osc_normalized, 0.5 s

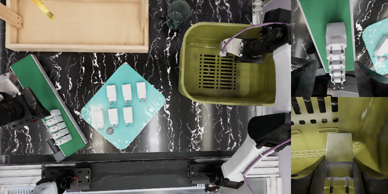R 486 -454 69, 8 -9 -99, 99 -7 8, 36. L 267 341 156, 12 1 -99, 38 -93 4, 56. Camera 313 0 741, 1 -4 -100, -2 -100 4

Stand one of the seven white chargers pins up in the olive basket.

[-0.003, 0.003, -0.004, 0.004, 0.001, -0.004, 0.44, 0.000, 0.000, 0.000, 0.000, 0.000, 0.000, -0.30]
